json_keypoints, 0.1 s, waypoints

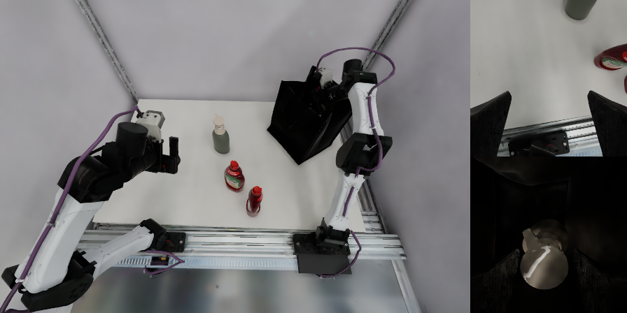R 522 -332 202, 51 36 -79, 58 -81 1, 66. L 199 235 323, 76 -13 -63, -18 -98 -1, 86. Camera -119 11 855, 51 1 -86, 2 -100 0
{"right": {"points": [460.8, -374.4, 296.6, 496.6, -296.9, 201.9, 546.5, -366.5, 202.6]}, "left": {"points": [107.6, 250.7, 398.4, 189.7, 182.5, 322.1, 208.6, 287.2, 323.0]}}

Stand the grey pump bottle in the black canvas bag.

{"right": {"points": [452.1, -354.7, 343.1, 509.0, -275.9, 260.6, 548.3, -352.5, 259.5]}, "left": {"points": [106.9, 250.8, 399.0, 189.4, 182.6, 323.0, 207.9, 287.4, 323.5]}}
